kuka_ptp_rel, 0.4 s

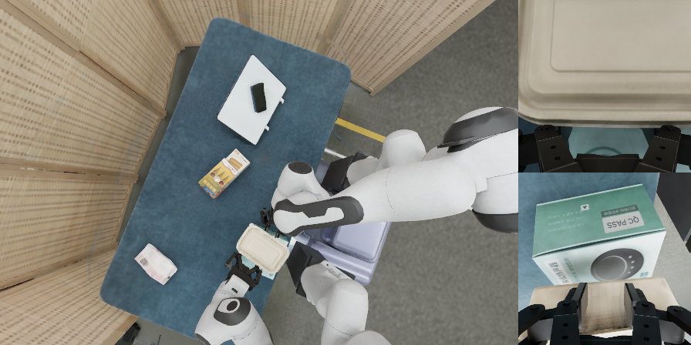R joints 38 -6 5 -154 87 144 19, 281 115 172, -10 70 -70, -98 5 20, 32. L joints 13 -8 6 -157 -37 122 100, 314 243 139, -13 -59 -79, -99 17 4, 60. Camera 401 -17 1098, 2 -5 -100, -91 -41 0

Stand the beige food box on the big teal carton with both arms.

R: PTP_REL {A1 1.00, A2 5.69, A3 1.08, A4 4.08, A5 1.24, A6 -0.02, A7 -2.64}
L: PTP_REL {A1 2.34, A2 2.35, A3 2.38, A4 -0.65, A5 0.05, A6 1.85, A7 2.83}
L: GRIP(60.3)
